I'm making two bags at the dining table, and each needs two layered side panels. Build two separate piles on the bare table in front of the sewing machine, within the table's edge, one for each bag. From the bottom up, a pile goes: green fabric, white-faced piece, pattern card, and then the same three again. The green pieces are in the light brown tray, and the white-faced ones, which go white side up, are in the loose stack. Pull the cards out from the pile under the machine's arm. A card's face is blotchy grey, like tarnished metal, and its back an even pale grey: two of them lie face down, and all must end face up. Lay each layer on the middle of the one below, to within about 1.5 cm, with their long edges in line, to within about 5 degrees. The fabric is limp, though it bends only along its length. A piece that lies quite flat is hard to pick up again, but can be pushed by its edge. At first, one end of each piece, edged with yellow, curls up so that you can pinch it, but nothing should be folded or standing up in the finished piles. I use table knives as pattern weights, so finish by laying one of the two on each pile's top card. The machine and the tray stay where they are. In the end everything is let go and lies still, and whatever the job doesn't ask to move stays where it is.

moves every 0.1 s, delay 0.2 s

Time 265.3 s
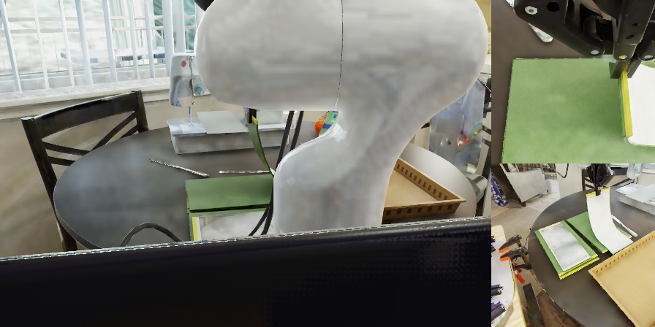C520 R506562490498600497402497480004e522435391

R469532493503502498496
R475526494503502498496
R475529494502501498496
R475531494503501498496
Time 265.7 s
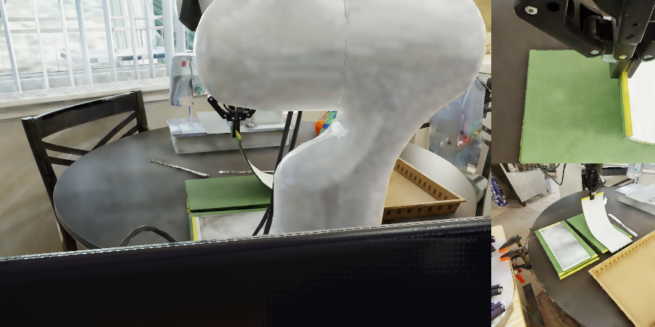C520 R497570489498600497402498480004e520438395

R474533495503501498496
R471537494503501498496
R470540494503501498496
R474537495503501498496
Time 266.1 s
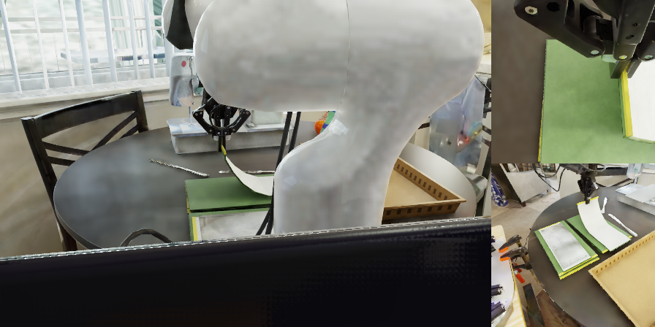C520 R490578487498600497402498481004e518441399

R476537496503501498496
R479536498503501498496
R487526501503501498496
R490523503503501498496
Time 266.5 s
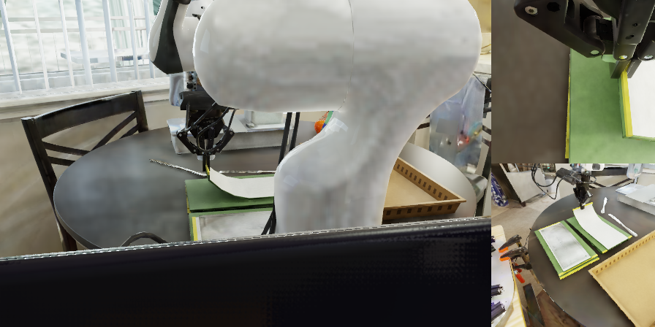C520 R481588484498600497402498480004e515445404

R492520504503501498496
R495515504503501498496
R497510504503501497496
R500506504503501497496
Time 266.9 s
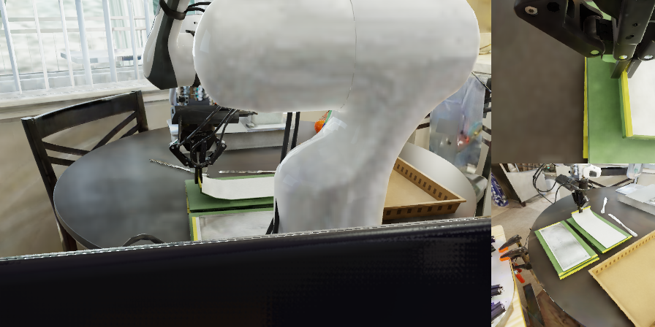C520 R477595483498600497402497481004e513449408

R501504504503501497496
R501503503503501498496
R502503503503501498496
R501503502503500498523
